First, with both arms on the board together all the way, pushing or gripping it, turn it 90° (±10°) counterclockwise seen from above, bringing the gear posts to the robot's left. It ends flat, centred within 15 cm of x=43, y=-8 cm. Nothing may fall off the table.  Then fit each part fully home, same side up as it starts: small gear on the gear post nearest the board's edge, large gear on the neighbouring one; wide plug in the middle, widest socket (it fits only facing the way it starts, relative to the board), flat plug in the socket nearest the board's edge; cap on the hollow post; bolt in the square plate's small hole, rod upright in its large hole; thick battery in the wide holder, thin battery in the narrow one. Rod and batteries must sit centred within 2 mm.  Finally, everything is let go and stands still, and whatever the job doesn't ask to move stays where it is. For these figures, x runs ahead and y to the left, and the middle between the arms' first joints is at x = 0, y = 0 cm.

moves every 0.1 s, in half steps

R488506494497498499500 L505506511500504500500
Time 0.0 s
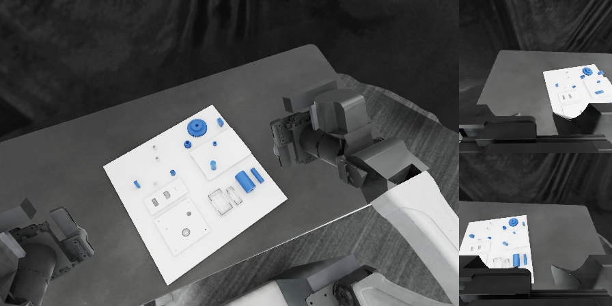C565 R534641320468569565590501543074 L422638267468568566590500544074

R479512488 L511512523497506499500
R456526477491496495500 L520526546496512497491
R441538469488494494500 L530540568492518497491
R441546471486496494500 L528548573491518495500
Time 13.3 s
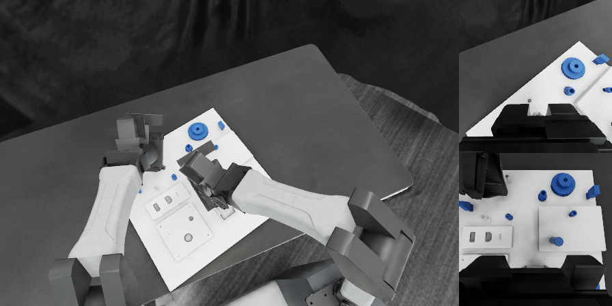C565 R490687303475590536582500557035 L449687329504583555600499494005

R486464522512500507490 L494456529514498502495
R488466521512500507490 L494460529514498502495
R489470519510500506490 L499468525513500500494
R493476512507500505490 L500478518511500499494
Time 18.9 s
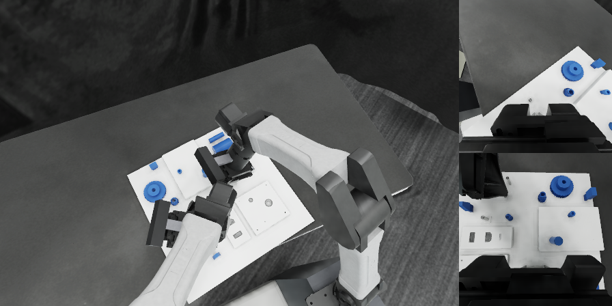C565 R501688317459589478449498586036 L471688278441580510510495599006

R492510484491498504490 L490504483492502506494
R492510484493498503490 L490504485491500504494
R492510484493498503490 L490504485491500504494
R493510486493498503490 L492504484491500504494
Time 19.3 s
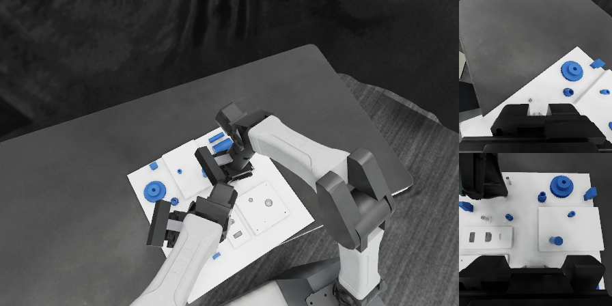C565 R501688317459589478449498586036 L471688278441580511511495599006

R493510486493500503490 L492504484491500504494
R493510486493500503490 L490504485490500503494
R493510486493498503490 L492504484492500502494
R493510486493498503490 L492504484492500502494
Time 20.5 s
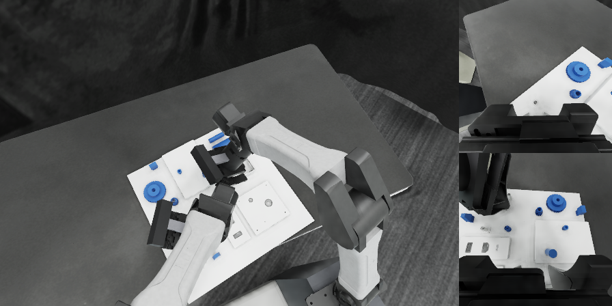C565 R494686316449582474448494585059 L470688275437577504511503599032

R548498508499504476500 L517482525509500491500
R548490508499504476500 L517472525510500493500
R552476506499504474500 L517458525511502490500
R555466503499506474500 L518446527511504490500
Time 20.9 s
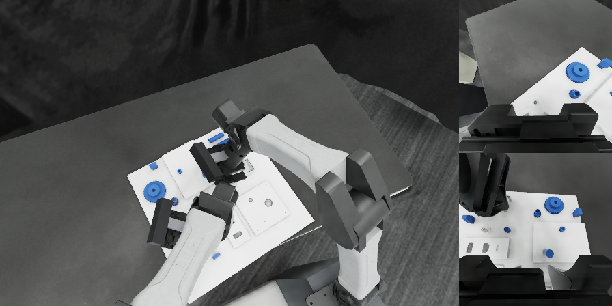C565 R493684317448582475447493585060 L470687275436577504511505599032

R566458499499514474500 L519446526511514490500
R580454495497522475500 L523444524512522488500
R599444492497534475500 L527450525515534484500
R613436490498546477500 L533452531521542479500
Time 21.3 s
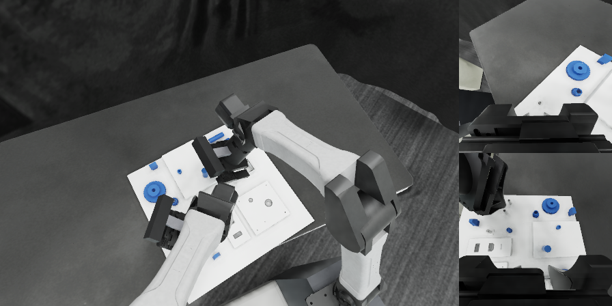C565 R497678317447582477454495588060 L468683271436576503521513597032

R621440484496552478500 L538460537524548477500
R621450484494556478500 L547466551528550475500
R616462486496558478500 L555472558529552473500
R613468490497560479500 L558472561530554470500
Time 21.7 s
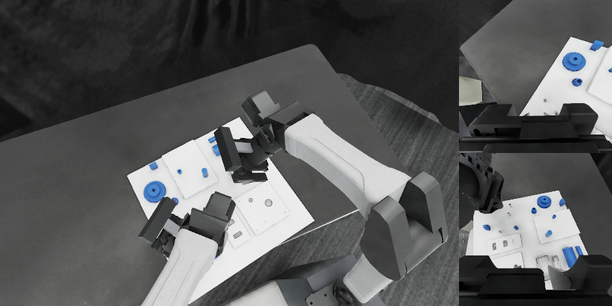C565 R508670313443581486475499597060 L468682267440579513542518589032

R612472493499560479500 L560470560529554468500
R612472497499562479500 L561466562529556468500
R613474499500562478500 L561464562529556468500
R615478498500562478500 L562466559527556469500
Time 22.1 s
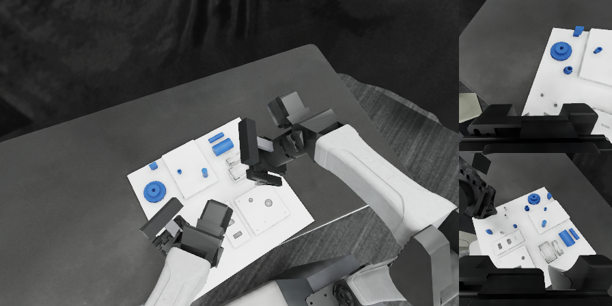C565 R518665311439579498499501600060 L470682266449583523563517576032

R616480493499564476500 L562464559527556469500
R618480492498564477500 L562464559526556472500
R618480492498564477500 L561462557526558472500
R617482490496566478500 L560460555526558472500
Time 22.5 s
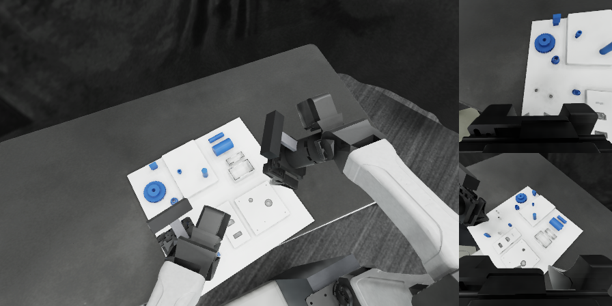C565 R528660310439578513523502597060 L472683265460587530580517558032

R618486487495566476500 L559460554525558470500
R618486483493566477500 L560458555526558472500
R617488481493566477500 L558458556526558472500
R619488476491566478500 L557458554526558472500
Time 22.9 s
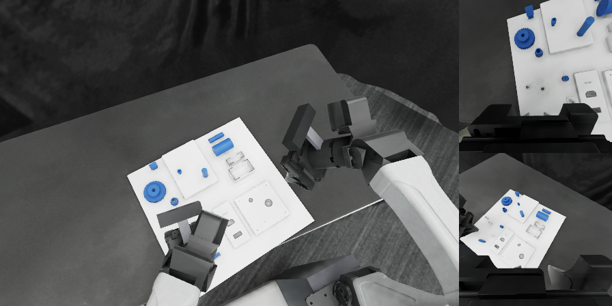C565 R538655310443577528547502588060 L476683263473590534593514535032

R619490471489566477500 L557456553526556472500
R619492467487566477500 L554454552525556473500
R617498461483564479500 L550454553525556474495
R612502455481562478500 L549454552525556474495
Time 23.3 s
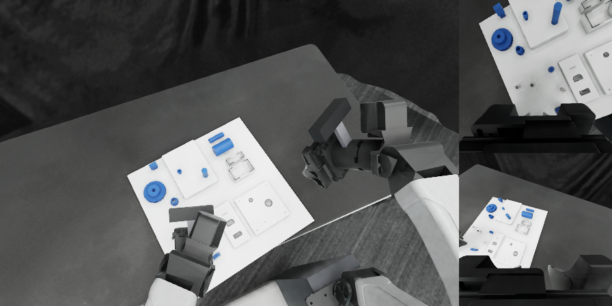C565 R549650311450575543567502574060 L479683262486593534599511510027

R591512454479548479500 L543456552528542475500
R576516455478540477500 L543454552528542475500
R570520455479534479500 L543454552529544477500
R563520456481530478500 L545454552526550476500
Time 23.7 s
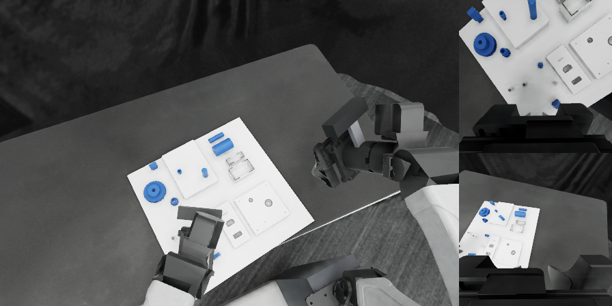C565 R553648311455576547575503566060 L480683261496595532599508490026

R560520458481526478500 L546454549526552476500
R553520459481522478500 L545454547526554476500
R552522460480522476500 L547454546525554479500
R552522461481522478500 L546454544525556479500
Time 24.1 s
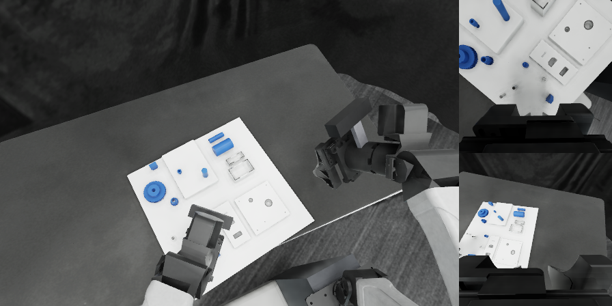C565 R554648310456576548576504565060 L482683260506596529594504467026

R552522461482520477500 L545454543524556480500
R547520464483518479500 L544454541522556481500
R541518469486514480500 L546454540522556481500
R531518476488512484500 L547454542522556481500
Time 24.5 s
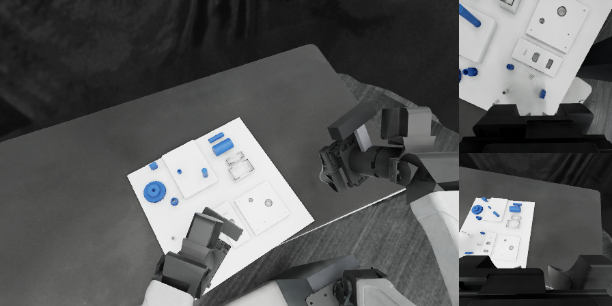C565 R558649307462580547580502560060 L484683257514596522583500445026

R523514484489508487500 L549454545522556481500
R515510490494506492500 L549456545522554481500
R510504497497502495500 L549460545521552483500
R504500503 L544464545521542483500
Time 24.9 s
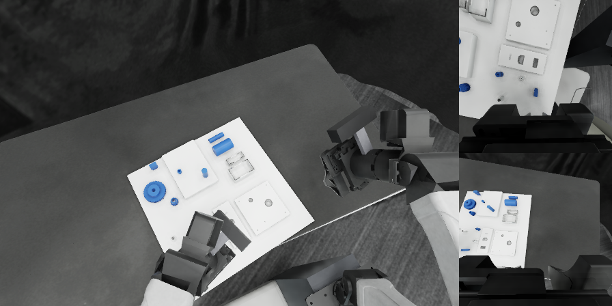C565 R560651305468584544582501558060 L485681256520597516569498428026

L544466545521534483500
R497498504 L542466546523524482500
R497498504 L542466551524516482500
R497498504 L543466552524512482500
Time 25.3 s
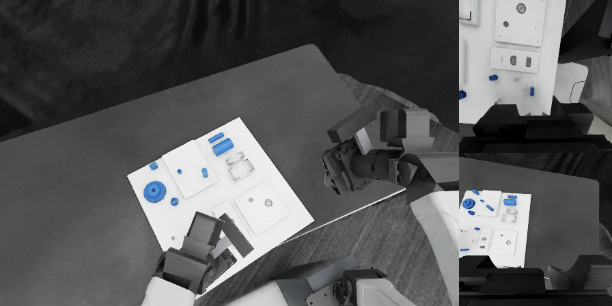C565 R561651305468584544582500557060 L485682255521597513562497422026

R497498504 L544466554524508482500
R497498504 L544466554524508480500
R497498504 L538470551523506482500
R497498504 L528478544520504486500
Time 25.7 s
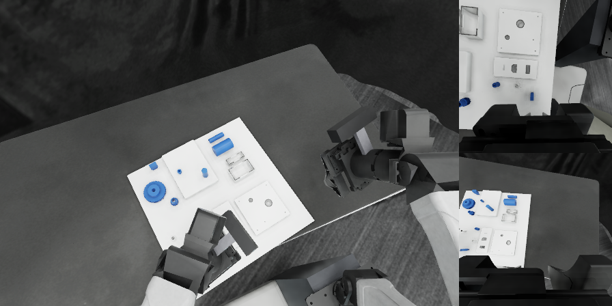C565 R561651305468584544582500557060 L488679258527595516559497420026

R497498504 L518486533517500490500
R497498504 L513488527513500494500
R497498504 L508490521510500497500
R497498504 L503492512506498499500
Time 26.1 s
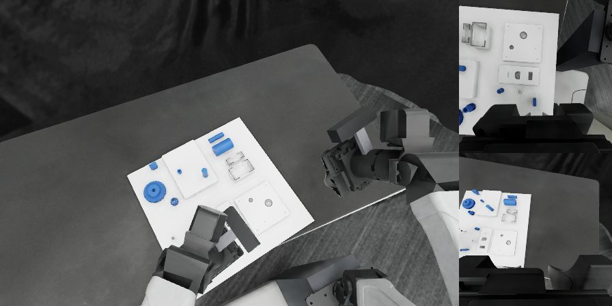C565 R561651305468584544582500557060 L491678261530593521559499419026

R497498504 L501494506
R497498504
R497498504 L496498497
R497498504 L496498497
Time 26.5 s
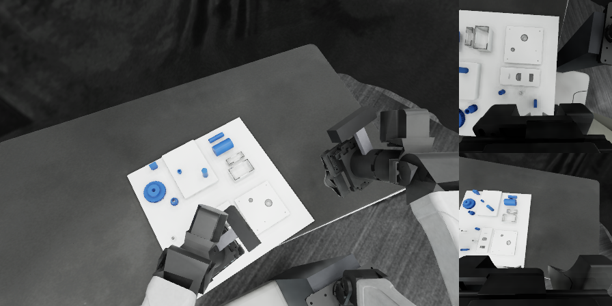C565 R560651305468584544582501558060 L491678262530593521559500419026

R497498504 L496498497
R499498503 L496498497
L495498498
L495498498
L496498497
L496500497
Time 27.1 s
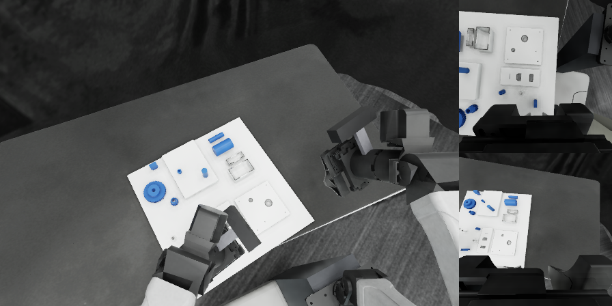C565 R560651305468584544581501558060 L491677262531593522559500419026

L496502497
L498502496
L498502496
L498502496
L500508500
L503512501500502500500
L507524505
L508534507
L509540509500504500500
L507548505
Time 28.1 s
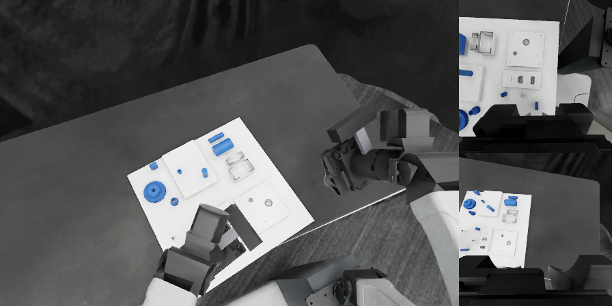C565 R560651305468583545581501558060 L492677264531592525559502419026

L504554500495504503500
L503558496493504503500
L503556496493504503500
L500548496493504503500
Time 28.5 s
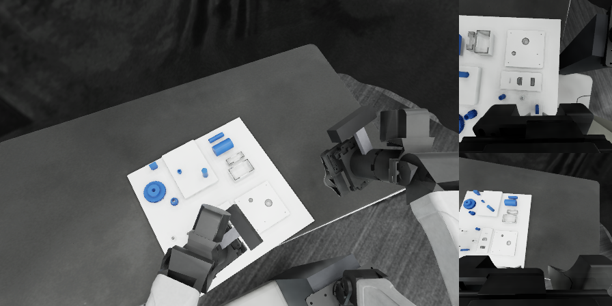C565 R560651305468583545581501558060 L493680265532592525558502419026

L500546496495504503500
L499546494495504503500
L498544492493502503500
L498542492493502503500
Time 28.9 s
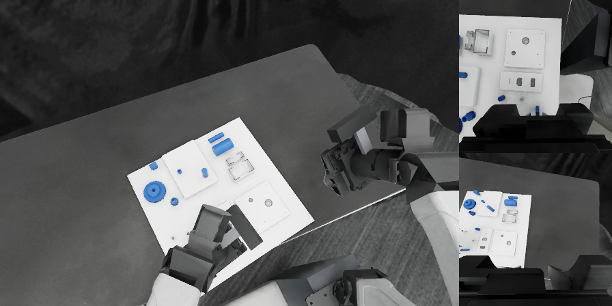C565 R560651305468583545581501558060 L493682265532591525558502419026

L498538492493504503500
L498538492493504503500
L497538490493502503500
L497538490493502503500
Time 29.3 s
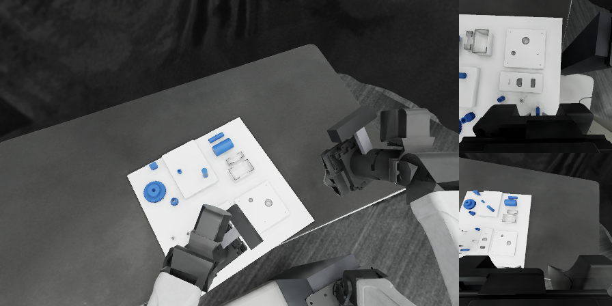C565 R560651305468583545581501558060 L493683265532592525558502419026

L497532490493502503500
L497518495
L501504502500502500473
L502498504502502499473
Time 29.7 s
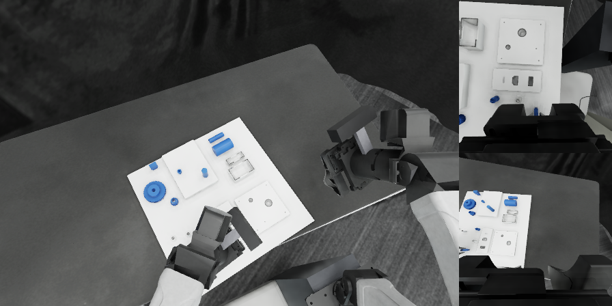C565 R560651305468583545581501558060 L493686264530593522558500419010

L501498502502502499486
L500500500500502500493
L499500498500500500493
L499500498500500500493
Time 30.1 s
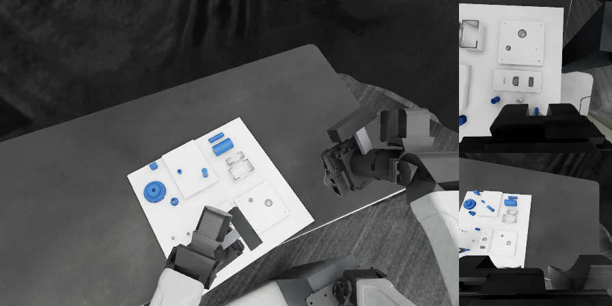C565 R560651305468583545581501558060 L493686264531593522558501418007

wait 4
L497496499
L499494498
L499484498
L499474498
L502460504496500502493
L508444507494502501493
L523436524487504500493
L537442535479506501493
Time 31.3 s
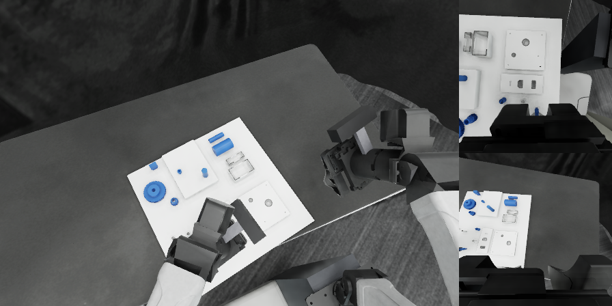C565 R560651305468583545581501558060 L494679268530593522557500418007

L544472532466508503493
L544496517461508503493
L535506499459508502493
L525508488465506501493
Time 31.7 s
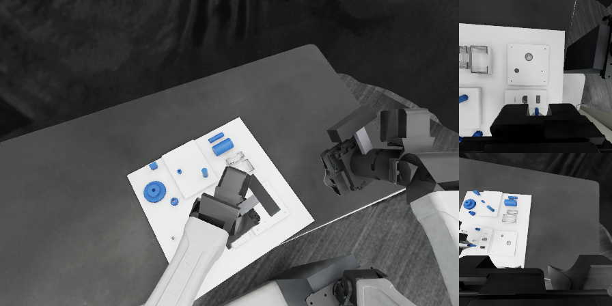C565 R560651305468583545581501558060 L501679276529595509555491417007

L521506488471504500493
L517504490477504498493
L519504493481504498493
L514500493485502496493
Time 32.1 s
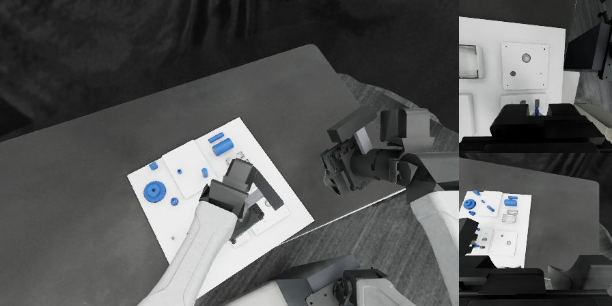C565 R560651305468583545581501558060 L503681277528596501554485417007

L512500492488502497493
L512502492489502496493
L513506496491502495493
L512506497491502495493
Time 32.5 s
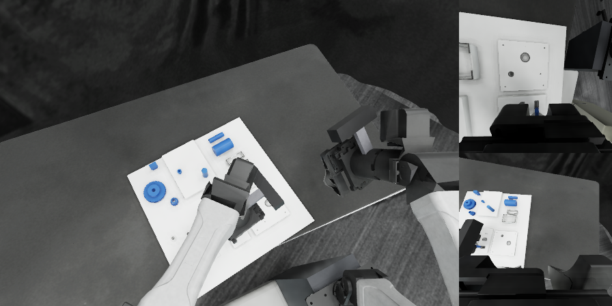C565 R560651305468583545581501558060 L503683277527596498554483417007

L512504497494502496493
L513500498496502495493
L513496498496500495493
L511496499496500495493
L511496499496500495493
L511496499496500495493
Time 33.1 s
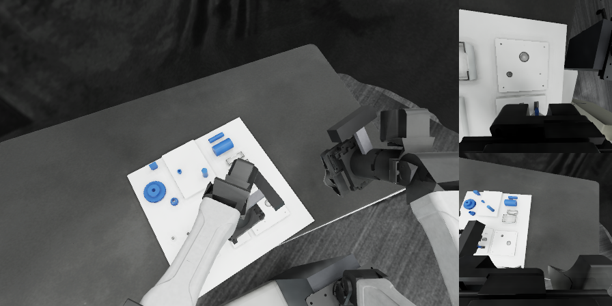C565 R560651305468583545581500558060 L504684276527596497553482417007

L511496499496500495493
L508496498
L505494497
L503496496
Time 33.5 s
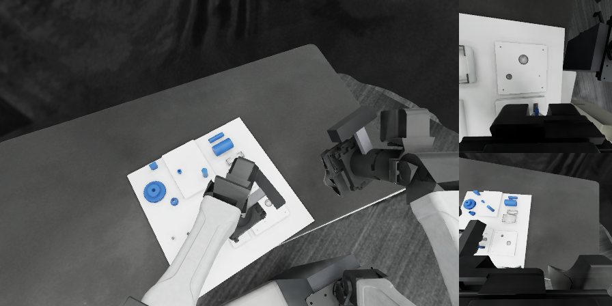C565 R560651305468583545581500558060 L505683277529596496553481417007

L500498496
hold
hold
hold
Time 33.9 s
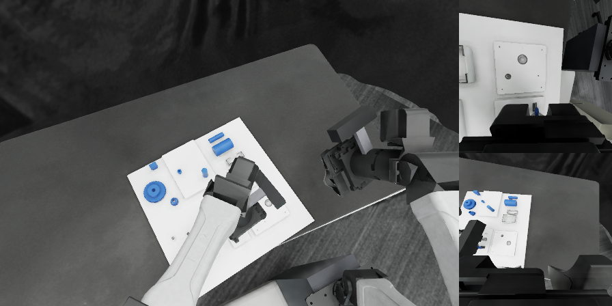C565 R560651305468583545581500558060 L505683276529596495553480418007

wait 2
L500504500
L500506500
L500508500
L499512498
L499514498
L501516497
L501516497
L500516500
L501514502
L499514503
L499512503
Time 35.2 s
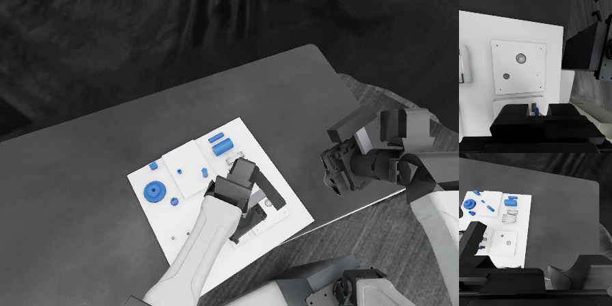C565 R560651305468583545581500558060 L505684276529596494553479417007

L500512504
L499510507
L497510508
L498510510
L498510514
L498510514
L499510516
L502512517
L504512518
L505512520
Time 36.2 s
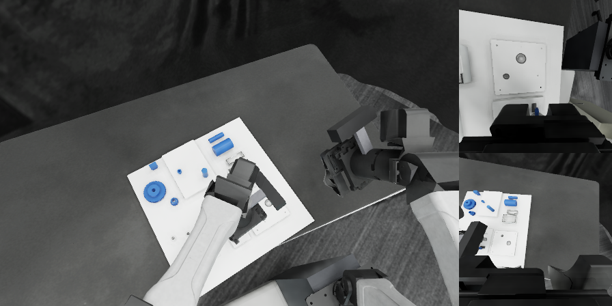C565 R560651305468583545581500558060 L505684276529596494553479418007

L508512521
L509512522
L509512522
L508512521
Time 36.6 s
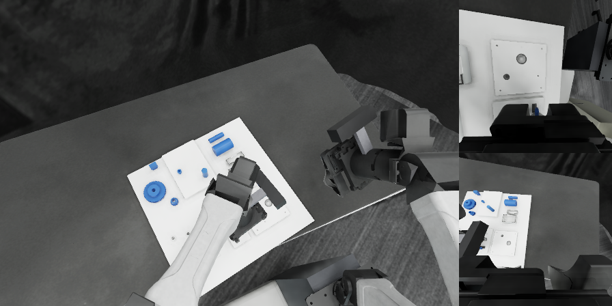C565 R560651305468583545581500558060 L505684276528596493553479418007

L508512521
L508512521
L508512521
L508512521
L508512521
L508512521
L508512521
L508512521
L509512522
L509512522
L509510524
L509512524
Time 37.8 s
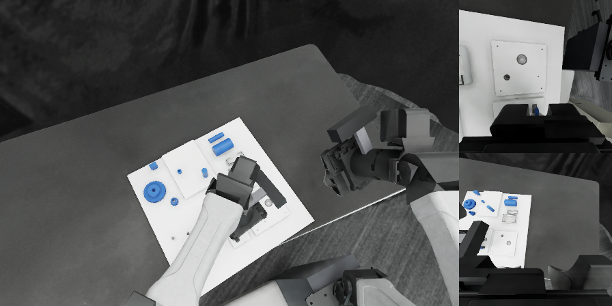C565 R560651305468583545581500558060 L505684276528596493553479418007

L510510526
L509510524
L509510524
L509510522
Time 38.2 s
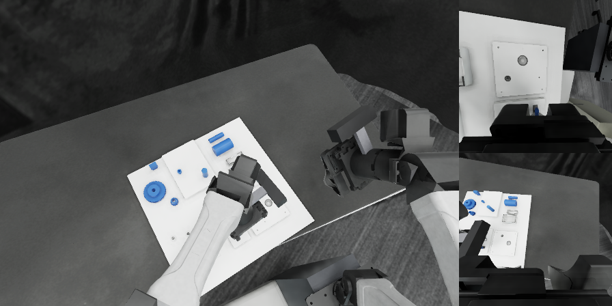C565 R560651305468583545581500558060 L505684277528596493553478418007

L509510522
L508510521
L508510521
L508510521
L508510521
L508510521
L508510521
L508510521
L508510521
L508508521
L508508521
L508506521
L508506521
L508506521
L507506519
L507506519
L507506519
L506506517
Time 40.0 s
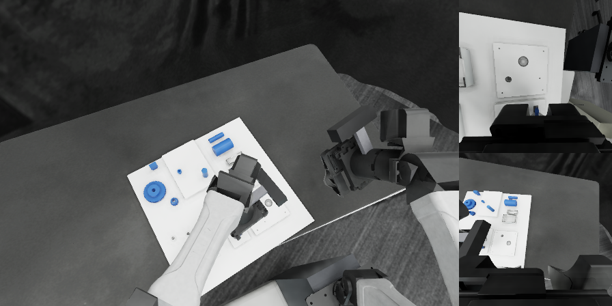C565 R560651305468583545581500558060 L506684278528596493553479418007

L506506517
L505506515
L503502510
L503496512
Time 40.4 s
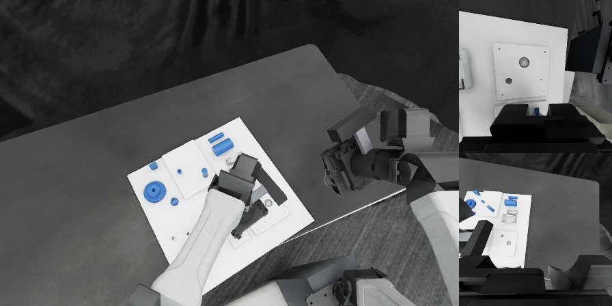C565 R560651305468583545581500558060 L506686278528596493553478418007

L503496512
L503496510510500497493
L502498508513500498493
L503500505521502497493
L502500504527502496493
L501502502531502496493
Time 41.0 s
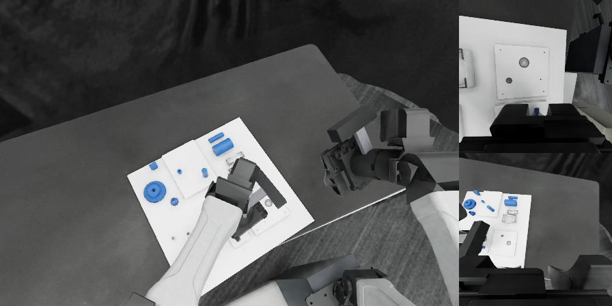C565 R560651305468583545581500558060 L506686278530595499553482417007

L500502500532500498493
L500502500529500500493
L499500498526500499493
L499500498522500500493
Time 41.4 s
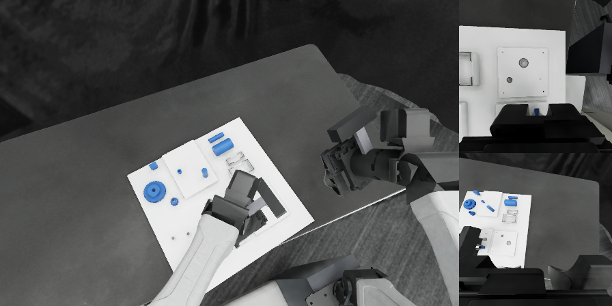C565 R560651305468583545581500558060 L506687277531594511552492415007

L498502496520500499493
L498502496516498501493
L497504495513498500493
L497504495509498500493
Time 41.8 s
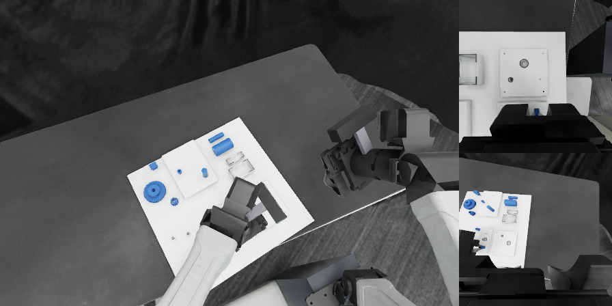C565 R560651305468583545581500558060 L506687277532593517552498415007

L497502495506500499493
L497502495
L497502495
L497502495
L497504495
L497504495
L497502495
L497502495504500500514
L497502495504500500509
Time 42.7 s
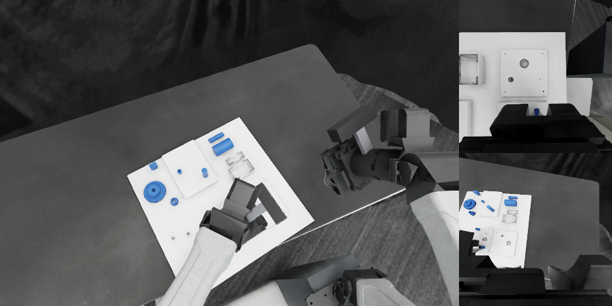C565 R560651305468583545581500558060 L506687277532593518552498415013

L498502496504500500527
L495500504505500502515
L495500507505500502514
L492498515508500503500
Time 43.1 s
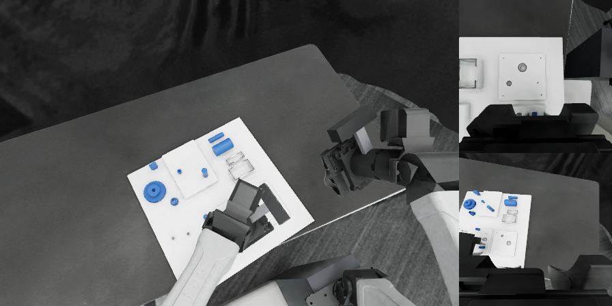C565 R560651305468583545581500558060 L509687278534592520552499415034

L486496498
L480496487496502506500
L480486485495502507500
L479478484495500507500
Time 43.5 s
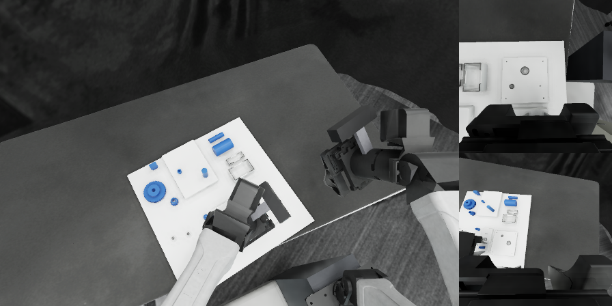C565 R560651305468583545581500558060 L509687280535591522552500415034

L478464482495500507500
L476450483493498508500
L459444484491490509500
L442444486491482509500
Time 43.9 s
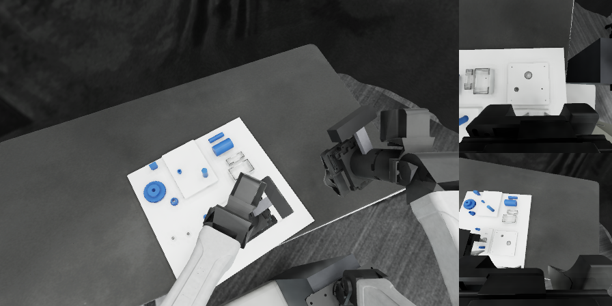C565 R560651305468583545581500558060 L510682282536590524553502415034

L415458490488470508500
L393464494486458509500
L385464500487450506500
L386462504489448505500
